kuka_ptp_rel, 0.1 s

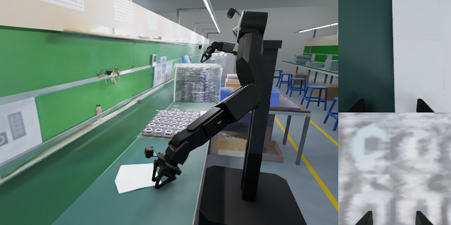R joints 33 66 -48 -85 -76 34 66, 307 -595 360, 57 13 -81, 21 -98 0, 34. L joints 5 -37 25 40 27 -12 -31, 314 677 15, 47 33 -82, 56 -83 -1, 40. Camera 113 1248 472, 25 -92 -31, -97 -26 0

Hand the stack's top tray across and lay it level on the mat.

R: GRIP(34.3)
L: GRIP(40.4)
